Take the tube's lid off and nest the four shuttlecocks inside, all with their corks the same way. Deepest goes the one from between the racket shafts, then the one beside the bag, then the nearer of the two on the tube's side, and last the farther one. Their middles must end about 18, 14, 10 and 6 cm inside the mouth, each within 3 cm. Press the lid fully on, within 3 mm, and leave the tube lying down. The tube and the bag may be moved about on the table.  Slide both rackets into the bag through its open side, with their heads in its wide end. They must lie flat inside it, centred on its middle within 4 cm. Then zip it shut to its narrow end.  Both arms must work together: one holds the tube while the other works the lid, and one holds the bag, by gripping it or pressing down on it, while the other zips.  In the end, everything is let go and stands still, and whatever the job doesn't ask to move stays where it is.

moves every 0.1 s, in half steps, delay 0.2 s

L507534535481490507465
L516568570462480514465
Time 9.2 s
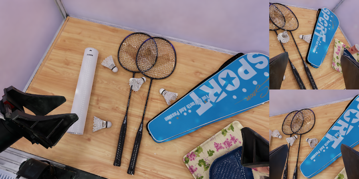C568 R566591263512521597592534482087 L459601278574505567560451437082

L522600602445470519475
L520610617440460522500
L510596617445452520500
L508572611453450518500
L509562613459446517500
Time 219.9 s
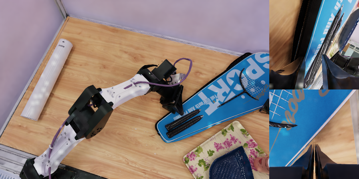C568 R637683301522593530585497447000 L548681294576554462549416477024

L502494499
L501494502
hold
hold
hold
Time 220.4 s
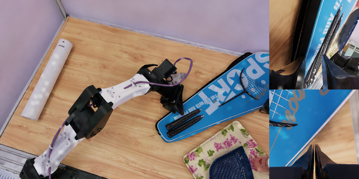C568 R637683301522593530585497447000 L548680294576553463548415477023

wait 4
R496500501 L485502489498498501500
R490500503 L471504483498496501500
R487500505500498500500 L459504476
R481500507 L454504475500494500500
R477500508500496500500 L458508480502494499500
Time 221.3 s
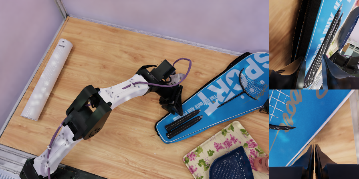C568 R637683301522593530585497447000 L544679291576554462549416478023

R473500509 L456514483502492499500
R463500510500490500500 L458516480502488499500
R454496512502488499500 L456516474504486499500
R445492512502484499500 L458514472504482499500
R442484517505482497500 L464512472506482498500
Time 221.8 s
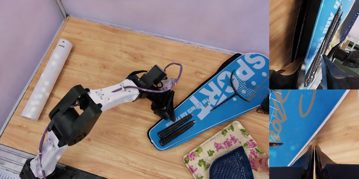C568 R632685301519594528587497450000 L535679284577554465550416482022

R443480521507482496500 L466512474507480496500
R445480520507480496500 L469514475507480496500
R447482526505478497500 L472514472506476498507
R446484533505476497500 L480514470506474498500
R445486535505474497500 L485514465506472498500
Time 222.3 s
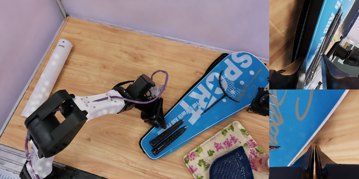C568 R622684303517594530590497458000 L527679278580554472552416486022

R442488538506474498500 L485514465506470498500
R440488540506474498500 L485516465506470498500
R440488540506472498500 L483514467506468498500
R436486548506472498500 L485514475506466498500
R432486557506470500500 L485514481506464498500
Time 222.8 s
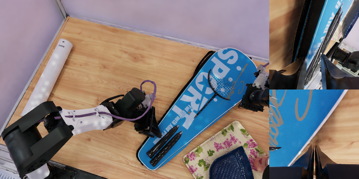C568 R612684307513594532596497471000 L522678268582554485554416493021

R427488562506470500500 L486514487506464498500
R425498561504470501500 L485516489506462498500
R421516552499472502500 L483516492506462498500
R421528545495472503500 L481516490506462498500
R417532546501474504500 L481514499504460499500
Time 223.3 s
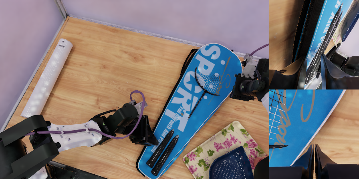C568 R602678318510591540599496484000 L519678262584555497555416500021

R411534546505474503500 L481514505504460499500
R427536536505480503500 L485514512504466499500
R424536543509480504500 L484516517504464499500
R423538547511480503500 L480516518504462501500
R438540539509484504500 L481516515504464501500
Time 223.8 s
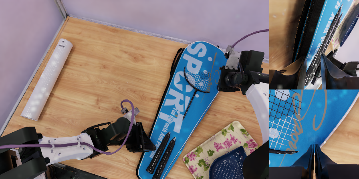C568 R587677328504588547600497498000 L517678259583555511554416509021

R429540543511482503500 L477516516504464501500
R423542545513480503500 L475518517504462501500
R433544538509484502500 L476518519504464501500
R430544533509484502500 L477518516504466501500
R431544528507484502500 L478516518504466501500
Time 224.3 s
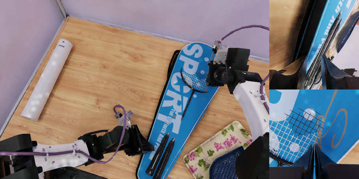C568 R576676336499583556600497507000 L515678257581555522553416515021

R428544525507484504500 L475516517504464501500
R422544525507484504500 L473516515504464499500
R420544525507484504500 L471516516504464499500
R418544526507484504500 L471516516504464499500
R441544518503488505500 L476514519504470499500
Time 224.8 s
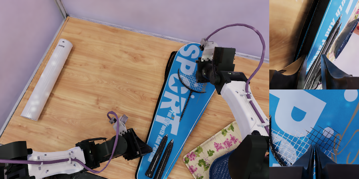C568 R565676340494578562599496515000 L513679256577555531552417520021

R446544514503490505500 L476512519504470499500
R452542513503490505500 L480508518506474498507
R452538515505492505500 L479508516506474498500
R500500500500500500500 L500500500500500500500
R500500500500500500500 L500500500500500500507
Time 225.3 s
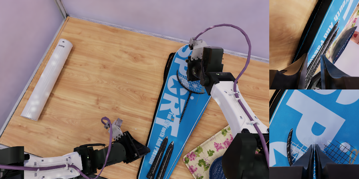C568 R557676344489574566598496521000 L511679256574555538549417526018

R508502498
R504502499 L501502504
R504502499 L504504507504498499507
R504502499 L504504507
R504502499 L504504507
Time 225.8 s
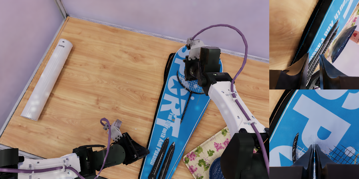C568 R555676344488574566598496522000 L511678255574557537550418527016

R504502499 L504502509506498498507
R504502499 L504502509506496498500
R504486499 L495490503503498497540
R504468499 L484478496504498499540
R517460494498504501500 L469472492502498501540
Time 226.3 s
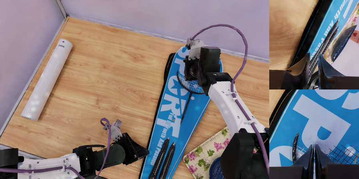C568 R555676344488574566598496522000 L511677255575555537549417526023

R530452494498506501500 L457470484502498506535
R559458487498512501500 L446488485501496512531
R580458481496516501500 L439516487499496519517
R572460483500516500500 L442542490496496526500
R575460480498516501500 L441548503503500526500
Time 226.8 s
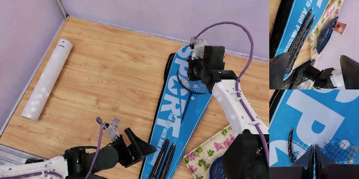C568 R564675341492578562599497516000 L510662253581546538539411523085

R573464479498516499500 L443544511512504524500
R561468480498512499500 L448540514514506521500
R569470480498514499500 L452534523522512519500
R577468478498516499500 L458532528525518518500
R568464482499514498500 L460538523523518519500
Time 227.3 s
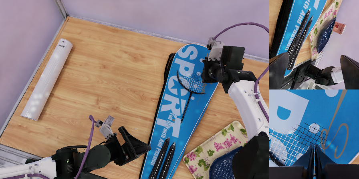C568 R576675337497581558600498508000 L506660256580544540541410518085

R574460483499516498500 L465528524526522514500
R578456484501516498500 L471516522529526509500
R565458487501514498500 L472514520527524507500
R574464483499514496500 L473510522529526507500
R577466480497516497500 L475510517531530506500
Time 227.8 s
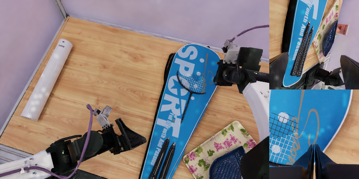C568 R590674333502584555600499498000 L502659266582540541544410501085

R566470483497514497500 L478512512526526506500
R558490485497512497500 L476508521530528505500
R545512484495510497500 L478506520533532506500
R526528489495504497500 L478506526534532505500
R515538494495502497500 L482504525532530504500
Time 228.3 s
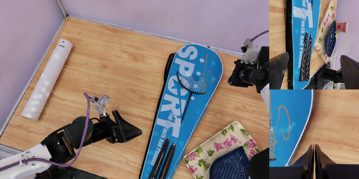C568 R602670330506584553599500489000 L498656274587532537541412478085

R509544496 L492496517530530503500
R505544497 L499496504523524500500
R506544500 L499498502519522501500
R507542502 L497502503515518502500
R507544504 L494504508513516503500
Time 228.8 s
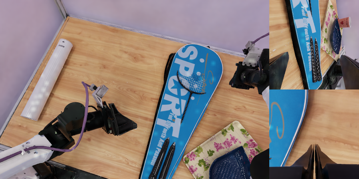C568 R603673329506585552599500488000 L496654279592526531537416461086

R507546502 L494504510513514503500
R505546503 L494506508511514503500
R505546503 L494508508511514503500
R505544503 L495508505509512502500
R505540505 L496512501507510502500
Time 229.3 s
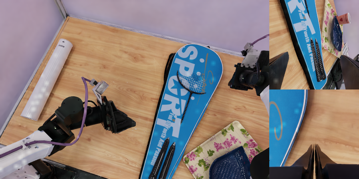C568 R603675329506585553599500488000 L495652283593522528534419452086

R505538503 L499514496503508503500
R505538503 L498514494501506504500
R504536501 L497514497
R504538501 L497514497
R504534499 L497516497
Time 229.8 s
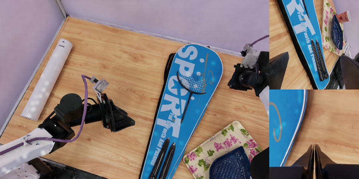C568 R603676329507584553599499488000 L495652283594521526532420449086

R502522499 L498514499
R501506502 L498512499
R501494504 L498508499
R501492504 L499506498
R500492500 L499506498
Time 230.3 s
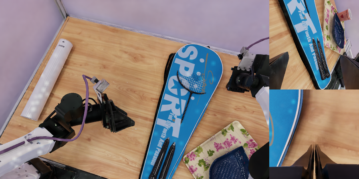C568 R604681329508586551599498488000 L495653283594522525532421448086

R500494500 L499506498
R500494500 L499504498
R500494500 L499504498
R500494500
R498494501
R498494501
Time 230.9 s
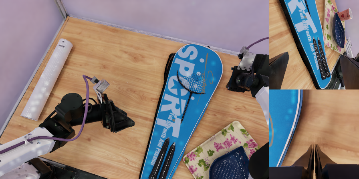C568 R604681329508585551599498488000 L495653283594523525533420449086

R498494501
R492500502508498500500 L499500529500496500500
R485508504516496498500 L499500560
R485506504516496498500 L500498562
R482488517524496498500 L498496571501494498500
R476482527528494497500 L499492568
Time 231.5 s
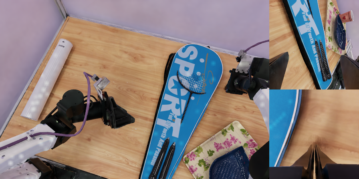C568 R603685327508585552599498488000 L494654290593524527535420452086

R474482526524494498500 L503490557505498497500
R463484532518492499500 L500490570505496497500
R454484537513488501500 L502488570507498496500
R457486532509490502500 L502486562507498496500
R455488534507490504500 L498490573506496498500
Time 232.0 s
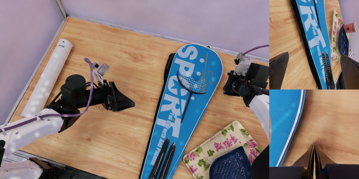C568 R600685330509580560599496491000 L495655304592524531537419454086

R458488538507490504500 L498490571506496498500
R464490536507492504500 L500490562
R458498536505490505500 L497498567502496499500
R453510533502490506500 L497502569500496500500
R456512530500490506500 L499502558
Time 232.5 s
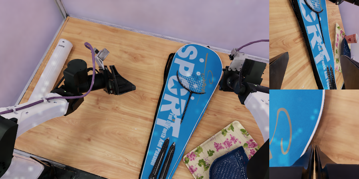C568 R596682334508577563600495494000 L495653318591523535538420453086

R448512532500488506500 L497502567500496500500
R445510529498488507500 L497502567
R450510523497490505500 L499500558500498500500
R445512527497488505500 L496502565500496500500
R439514528497488505500 L495506567498496501500
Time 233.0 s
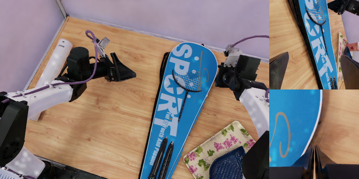C568 R591681339505577564600495498000 L495653332590522538539420454086

R446516524497490505500 L497502561
R444516523495488505500 L495504567498494501500
R442516523495488505500 L495504567498494501500
R450514521495490505500 L497502559
R444516523495490505500 L497508567498494501500
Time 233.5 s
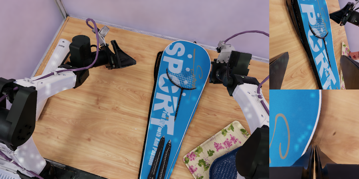C568 R585681344503576565600495502000 L495653345589521541540420455086

R440516522495488505500 L498514571496494501500
R449516518495490505500 L500512556496494501500
R445516519495490505500 L501518551496490501500
R442516517493490506500 L501522543494488502500
R442516521495488505500 L505520552496484501500
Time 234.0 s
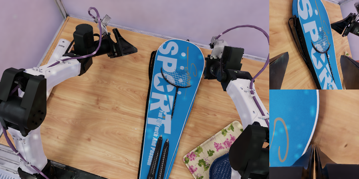C568 R580681347500576565600495506000 L496655355588522543541420456086

R441518518495488505500 L507520552496484501500
R443518513493490506500 L507520542496484499500
R454518506493492506500 L504514530496486499500
R460518504493492506500 L503510526498488499500
R461520502493494506500 L505506526499490498500
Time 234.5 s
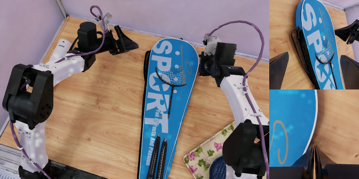C568 R574681352498576565599495510000 L496659363584523548545420460086

R462518504495494505500 L507502527499490498500
R458518505495492505500 L509504525499490498500
R458518505495492505500 L509506525499490498500
R458518507495492505500 L510506522499490498500
R462518504495494505500 L511504518499492498500
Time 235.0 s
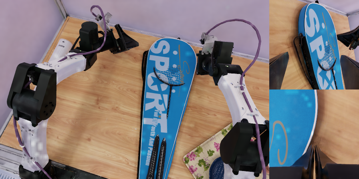C568 R572681352497577564599495511000 L496660367583523551546421461086

R467518500495494505500 L509500512499494498500
R471518499495494505500 L508496508
R471516499495494505500 L506494507
R473516499495494505500 L505496505
R473516499495494505500 L505496505
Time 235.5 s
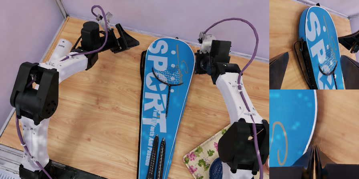C568 R570681353496577564599495512000 L497661368582523553547421462086

R473516499495496505500 L507496504
R479512497497496505500 L505498503
R485508498 L503498503
R495502497
hold
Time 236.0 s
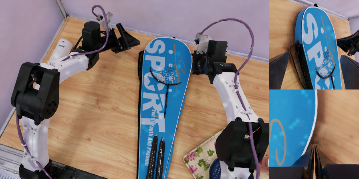C568 R567683353493578563599496515000 L498661369581524554547420463086

R504500499 L499496502
R504500499 L499496502
R506500498
R506500498
R504500499
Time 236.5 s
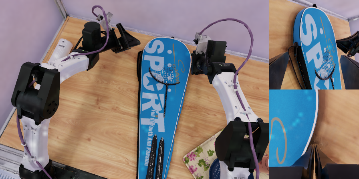C568 R566683353493578563599497515000 L498661369581523554547420463086

R504496501
R507492502
R505492503
R505492503
R505490505
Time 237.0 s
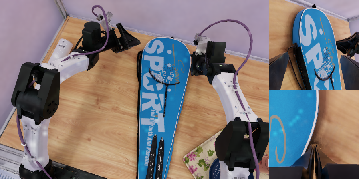C568 R566685352492578561599498515000 L498661369581523554547420463086

R506488507
R505488505
R505488505 L500512485491502496500
R503490505 L501524471481504492500
R503490503 L500536459474506488500
R503490503 L500550444467508486500
R503490503 L500556438463510485500
R501492502 L502552437462510483500
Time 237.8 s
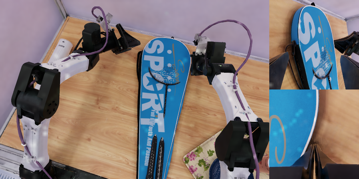C568 R566685353492578562599498515000 L498664365583524551543415470086

R501492502 L506546443465510484500
R502492501 L509546448467508484500
R502492501 L514542457474508488500
R501492502 L517538462479506491500
R500492500 L521532470484506496500
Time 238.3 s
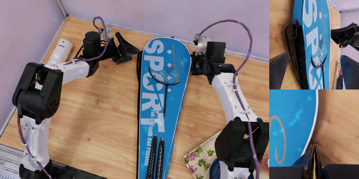C568 R566685353492578562599498515000 L499670359586524546535408482086

R501492502 L527528470487506497500
R501494502 L532526471489506497500
R500494500 L533524475491506498500
R500494500 L530518480493504498500
R501494502 L531510486496502499500
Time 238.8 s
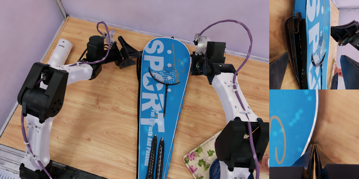C568 R566685353492578562599498515000 L503673356587525542533406487086

R500494500 L532502489
L533498493
L531498494
L531500494498500501500
L530502494
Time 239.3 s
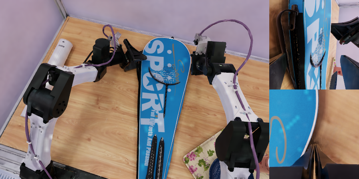C568 R566684353492578563599498515000 L509674354588525541532406487086

L531504494
L521506494
L521510493
L517510495
R500504500 L517508495
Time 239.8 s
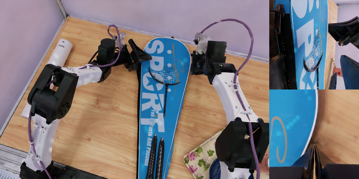C568 R566683353492577563599498515000 L513674353588524540532406486086

L521508494
L523508492494500502500
L527508491
L524508490
R498504499 L519508487
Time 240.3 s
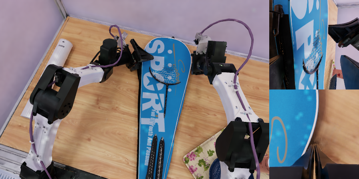C568 R567683353493578563599497514000 L515674354588524541532406486086

R494502500 L517508485494502502500
R494504500 L515508486494504502500
R494502500 L515508486494504502500
R494504500 L515508486494504502500
R494502500 L515508486
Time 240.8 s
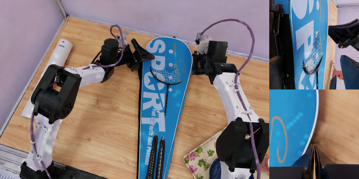C568 R568683353494578563599497514000 L516674355588524541532406487086

R494502500 L513506486
R494504500 L511506487
R494502500 L508504490
R494502500 L505502495
R494502500 L503502495
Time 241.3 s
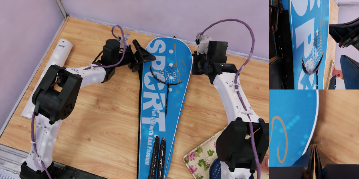C568 R568683353494578563599497513000 L517675353588526540533406488086

R494502500 L501502496
R494502500
R494502500
R494502500
R499478496 L487500499502500499500
R506452492 L474498503
R509430487 L460498506502498501500
R514414484 L448498507
R510412466496504501500 L436496515505496503500
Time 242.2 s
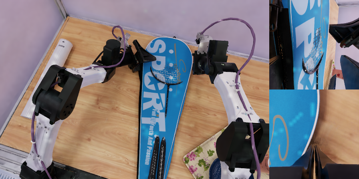C568 R567680352493579561599498515000 L517675352588526539532406489086

R508412452494508500500 L429490521507496502500
R499432432487514497500 L427490527512494505500
R485458417478518495500 L426488534515492509500
R481490410474520496500 L432488534517490510500
R480512406469522494500 L439488535522490513500
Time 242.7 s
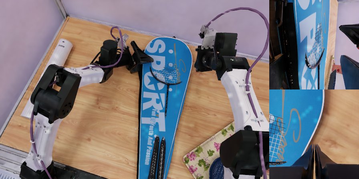C568 R564666346490579560599501516000 L514675352590524537531406487085

R486522400467526492500 L444486537529490515500
R499516407469528492500 L444486539531490517500
R499506407471530491500 L446486545534488520500
R496500406473530491500 L445484552536488520500
R499502409472528489500 L446484555536486520500
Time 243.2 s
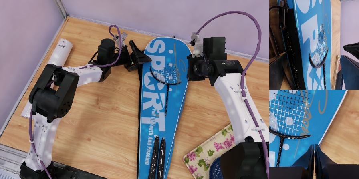C568 R553667331491588547599504511000 L512675353590524537534409477085

R496504404472528489500 L448482561534484518500
R493508403470528487500 L449482567529482517500
R498512403470528487500 L452480568526480514500
R497508402470528487500 L458480569521480511500
R497508400470528487500 L462486568517480508500
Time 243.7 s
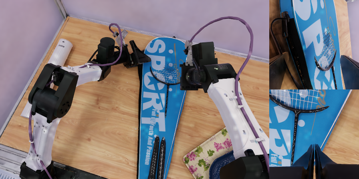C568 R544666316494594534600505502000 L511675358588524541540416464085

R501508402469528485500 L463492565512480507500
R499508401469528485500 L466502567508478506500
R496512398467528484500 L466508567504476507500
R504516406469526485500 L467504564506478507500
R513528424475522484500 L469498570506476507500
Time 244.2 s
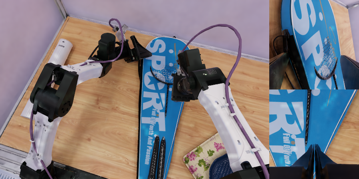C568 R536665302496598521600505493000 L512674364586524546542417463085

R524540440483520484500 L471494572505476505500
R533554458488516485500 L469496564505478505500
R535558474494514483500 L465502548503480505500
R533544493500510485500 L463506534501484504500
R531538500502510485500 L464502530501486504500
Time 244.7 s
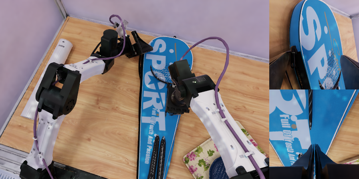C568 R534672292498599510599503488000 L513674370583523551545419464086

R531538500502508485500 L464500530501488504500
R532540498500510485500 L464500530501488504500
R533542493498508484500 L469498525503490503500
R533540493498508484500 L475496521502492501500
R533540493498508484500 L480494518502494501500
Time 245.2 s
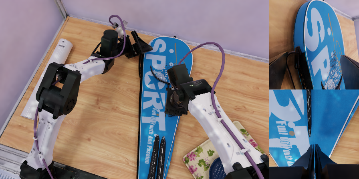C568 R534676293498599513599504487000 L511675371581525554548419466086

R535542491496508485500 L488494509
R534544489496508485500 L499494502
R534542489496508485500 L506492498
R534538489494508483500 L505492497
R534532489494508483500 L505492497
